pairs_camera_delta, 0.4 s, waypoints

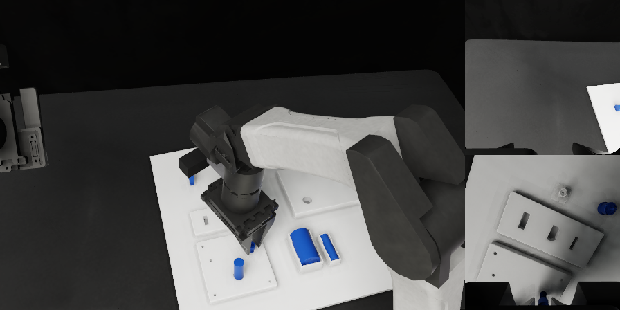R 33 148 771, -7 60 79, 78 -47 42, 20. L -302 8 653, -9 -10 99, 99 -11 8, 74. Camera 706, 0 -67 -74

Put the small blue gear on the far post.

R: position x=+0 y=-37 z=-36 rotation rx=+0.1 ry=-0.1 rz=+0.2 grip=+2 | L: position x=+0 y=+0 z=+0 rotation rx=-0.1 ry=+0.0 rz=+0.0
